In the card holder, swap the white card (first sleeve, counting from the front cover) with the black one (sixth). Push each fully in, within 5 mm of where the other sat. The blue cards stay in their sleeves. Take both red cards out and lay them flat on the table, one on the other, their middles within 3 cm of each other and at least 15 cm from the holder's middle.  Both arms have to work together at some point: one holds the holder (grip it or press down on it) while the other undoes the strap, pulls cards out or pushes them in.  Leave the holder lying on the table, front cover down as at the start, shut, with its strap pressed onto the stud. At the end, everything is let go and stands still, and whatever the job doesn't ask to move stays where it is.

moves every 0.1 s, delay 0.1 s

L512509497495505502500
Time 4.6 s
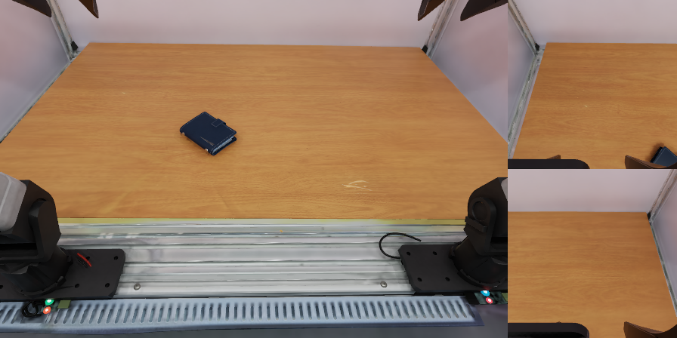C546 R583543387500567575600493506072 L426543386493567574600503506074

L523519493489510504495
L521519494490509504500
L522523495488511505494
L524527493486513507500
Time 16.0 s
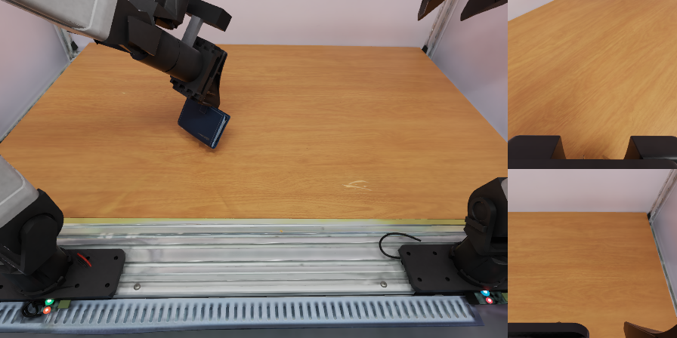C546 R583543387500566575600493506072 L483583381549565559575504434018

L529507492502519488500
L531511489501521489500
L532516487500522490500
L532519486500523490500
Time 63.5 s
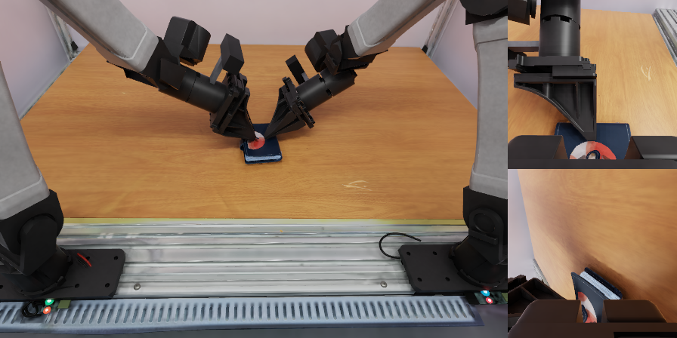C546 R509600371419557486555582512000 L503595368585551512515499401016

R507513503502502493500 L502496502
R506513503502502493500 L502497502
R506514503502502493500 L502497502
R506514503502502493500 L502497502
R506514503502502493500 L502497502
R506514503502502493500 L502497502
R506514503502502493500 L502497502
R506514503502502493500 L502498502
R506514503502502493500 L502498502
R506514503502502493500 L502498502
R506514503502502493500 L502498502
R506514503502502493500 L501498502
R506514503502502493500 L501498502
R506514503502502493500 L499497502501500498490
R506514503502502493500 L496497501501500496490
R506514503502502493500 L495498500501500496490
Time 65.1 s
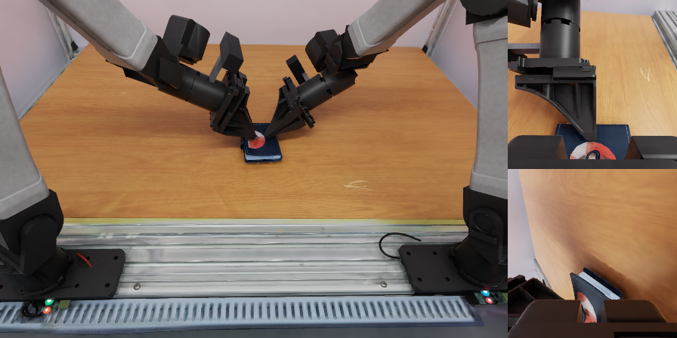C546 R509599371418556485555583512000 L503594369586550512515499401016

R506515502502502492500 L492500499501499497490
R505515502503502492500 L489503499501498497490
R505516502503502491500 L487505499
R505516502503501491500 L488507498
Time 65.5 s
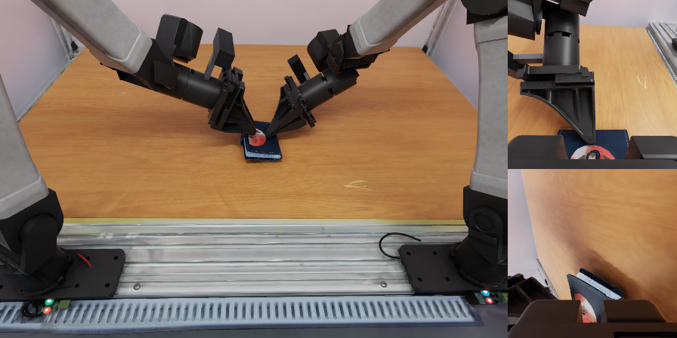C546 R510599371418555485554584511000 L503591369590543512513500401016

R505517502503501491500 L488509498499497502490
R505517502503501491500 L489511498499497503490
R505517502503501491500 L489512498498497504490
R505517502503501491500 L489513498498497504490
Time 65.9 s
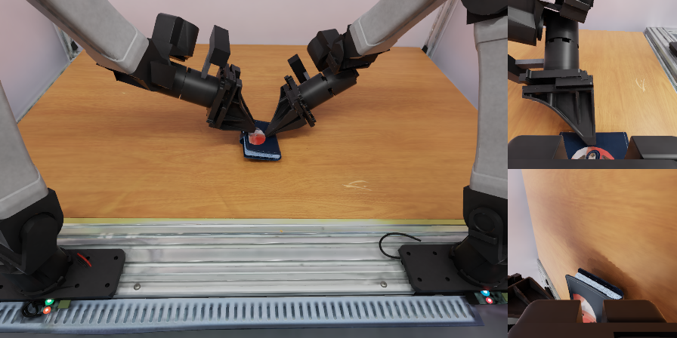C546 R510599372418555485554584511000 L502590369591541511512500401016

R505517502503501491500 L489513499498497504490
R505517502503501491500 L489513498498497504490
R505517502503501491500 L490513498498497504490
R506517502503502491500 L492513499498497504490
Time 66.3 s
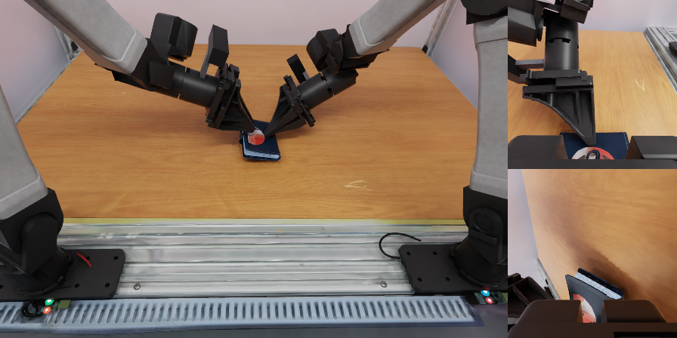C546 R509599371418555485554584512000 L502590369591541512512501401016

R507517502503502491500 L493512500498497503490
R508517503503502491500 L495510500498497503490
R508516503502502492500 L495509500498498503490
R509516503502503492500 L497507501498498502490
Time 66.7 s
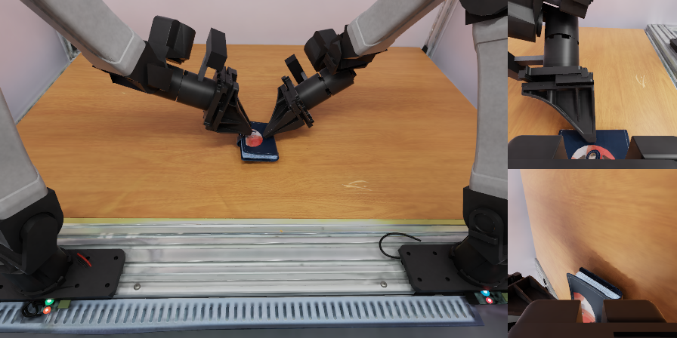C546 R509599371418556485554583513000 L501591368590542512513501401016

R509515503502503492500 L497506501498498502490
R509515503502503492500 L498505501
R509515503502503492500 L498505501
R509515503502502492500 L498505500
R509515503502503492500 L499504500
R509515504502503492500 L499504500
R509515503502503492500 L499504500
R510515503502503492500 L499503500
R510515503502503492500 L499503500
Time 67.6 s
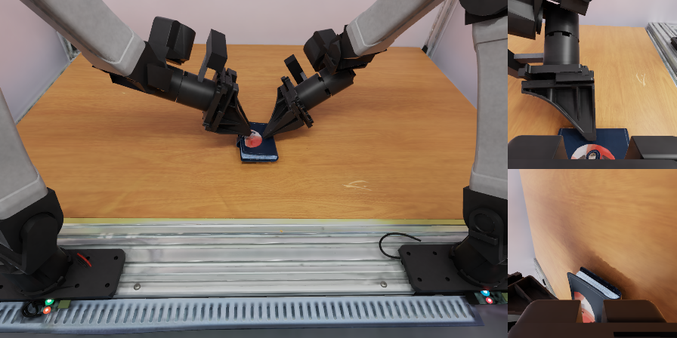C546 R508599371419556485555583513000 L500592368589543512514501401016

R510515503502503493500 L499503500
R510515503502503493500 L500502500
R509514503501502493500
R509514502501502493500
R509514502501502493500
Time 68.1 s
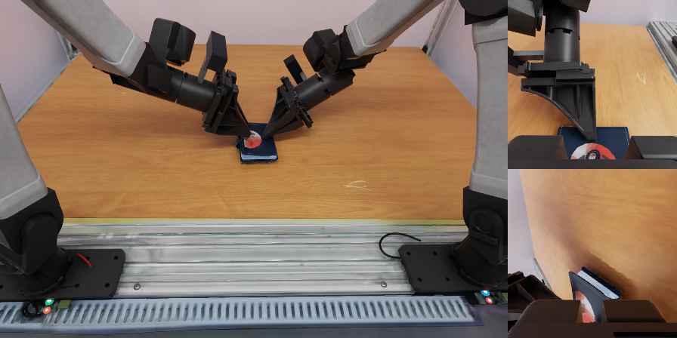C546 R508599371419556485555583513000 L500592368589544513514500401016

R509514502501502493500
R509514502501502493500
R509514502501502493500
R509514502501502493500
R509514502501502493500
R509514502501502493500
R509514502501502493500
R509514502501502493500 L497501500500500500509
R509514502501502493500 L494502500
R509514502501502493500 L492504499
R509513502501502493500 L490504499
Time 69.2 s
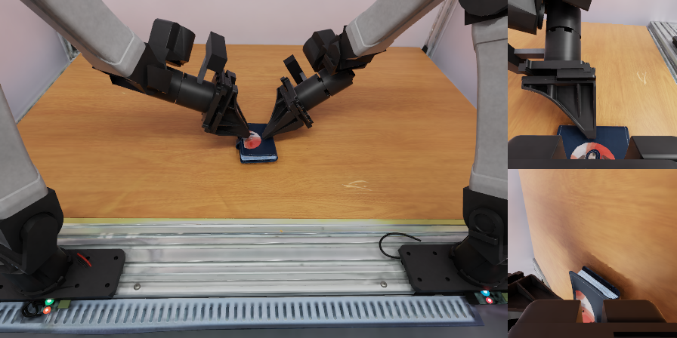C546 R508600371419557485555582513000 L499593368589544513515498401018

R508512502501502494500 L491501499502502500509
R508511502501502494500 L491500499503503501500
R508511502501502494500 L490501499504503503500
R508511502501502494500 L490502499504502504500
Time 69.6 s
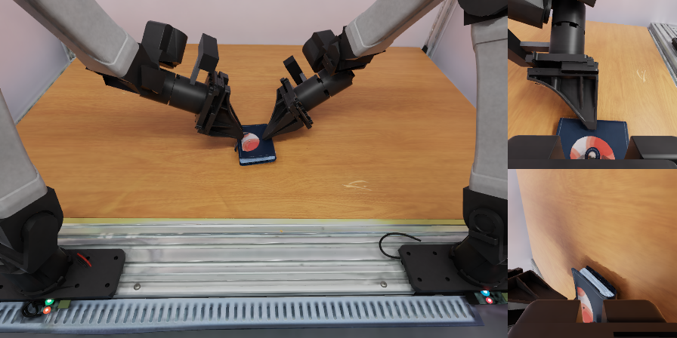C546 R508600371419557486556582514000 L496593368589544513516495401019

R508511502501502494500 L488504499504502507500
R508511502501502494500 L485506499503502511500
R508511502501502494500 L489506500504503509514
R508511502501502494500 L503493505510506502508
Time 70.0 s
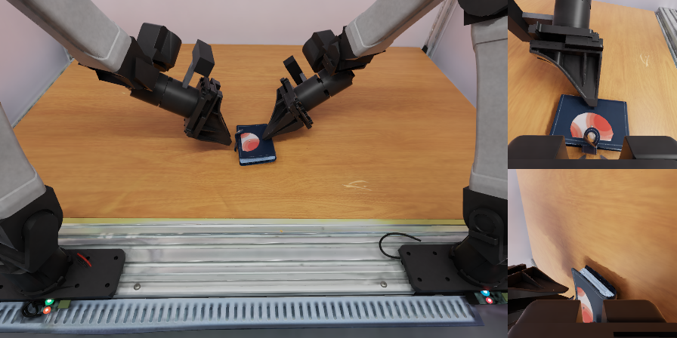C546 R508600371419558486556582514000 L490598366583554513521491403021

R508511502501502494500 L510486507511507497500
R508511502501502494500 L511485505509507496495
R508511502501502494500 L512484504508507496500
R508511502501502494500 L512485503508507496500
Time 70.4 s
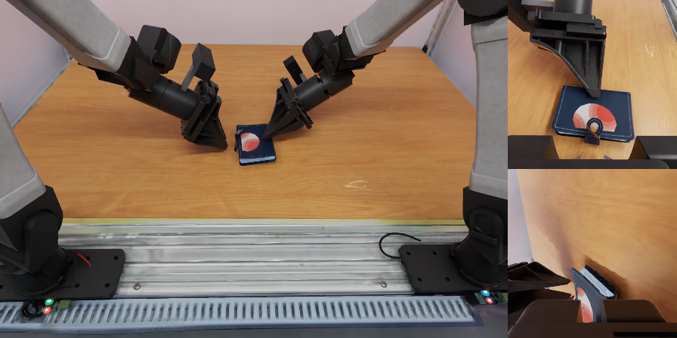C546 R508600371419557486556582514000 L488599367581557514521494402024

R508511502501502494500 L512485503507507496500
R508511502501502494500 L509487501505505496500
R508511502501502494500 L508490499503504496509
R508511502501502494500 L505495497501503498509
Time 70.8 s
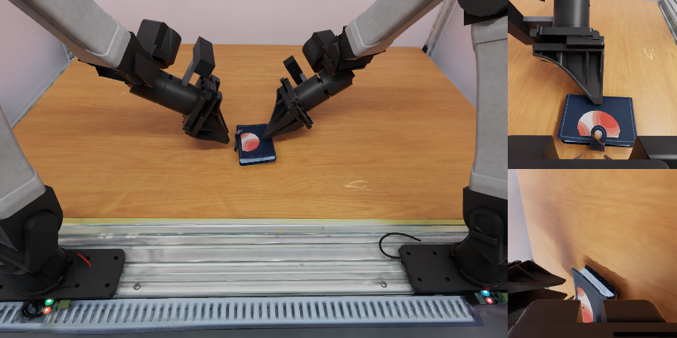C546 R508600371419557486556582514000 L490596369583554515518500402026

R508511502501502494500 L503499497499502499505
R508511502501502494500 L501500498
R508511502501502494500
R508511502501502494500 L499502498
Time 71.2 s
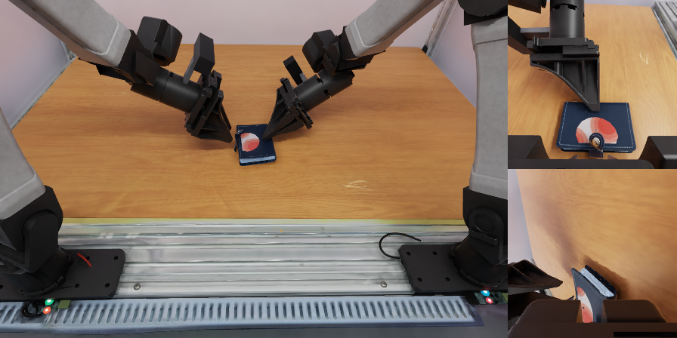C546 R508600371419557486556582514000 L491595368584552513515501401034

R508511502501502494500 L495496498499499506500
R508511502501502494500 L491491499498499510500
R508511502501502494500 L490484504502499513500
R508511502501502494500 L489480511505499515500
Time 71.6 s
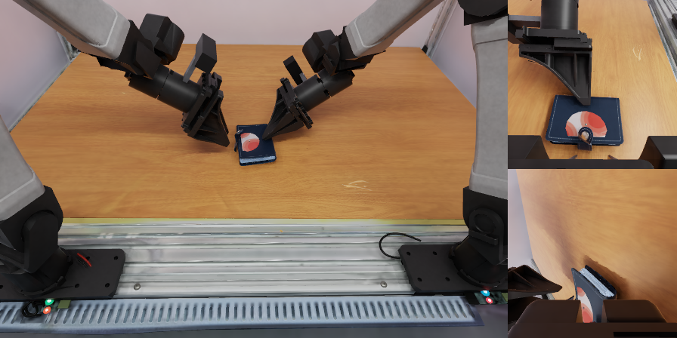C546 R508600371419557486556582514000 L489594365581559508514494401034

R508511502501502494500 L492486512501493513500
R508511502501502494500 L494493513497487510500
R508511502501502494500 L495499510491481509500
R508511502501502494500 L495501506486478508500
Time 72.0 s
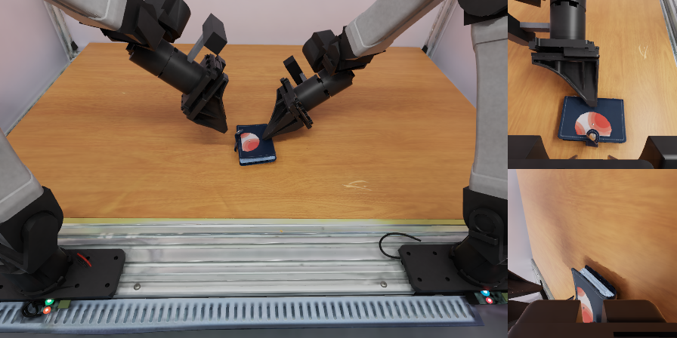C546 R508600371419557486556582514000 L488588367574567511519496402034

R508511502501502494500 L496500506484476508495
R508511502501502494500 L497500506483475507495
R508511502501502494500 L497502506483474507495
R508511502501502494500 L497505505482474508500
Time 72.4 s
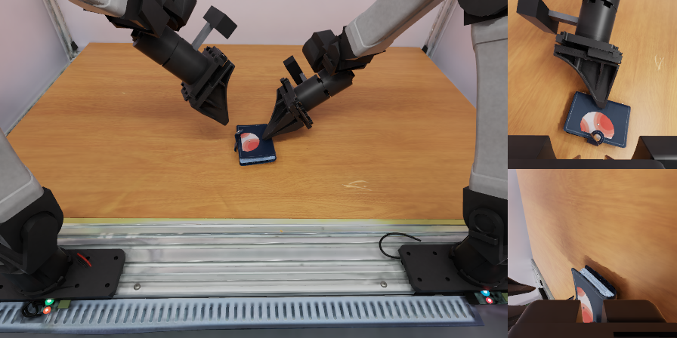C546 R508600371419557486556582514000 L489585369567572516538485409027

R508511502501502494500 L496508504481474508495
R508511502501502494500 L497509505481474508500
R508511502501502494500 L497508505481474508495
R508511502501502494500 L498507505482474508495
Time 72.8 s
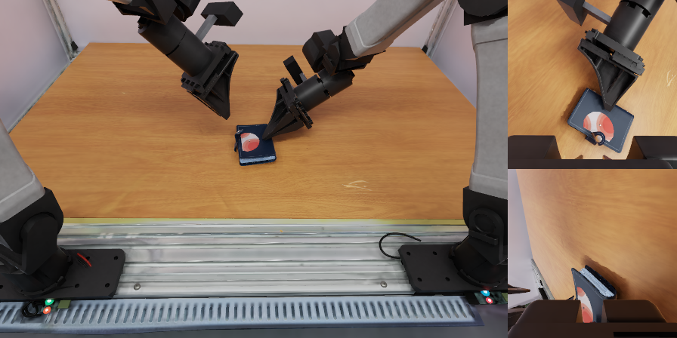C546 R508600371419557486556582514000 L489584371559579517557474422022

R508511502501502494500 L498507505482475508495
R508511502501502494500 L498507505482475507500
R508511502501502494500 L498507506483474507495
R508511502501502494500 L498507506483474508495
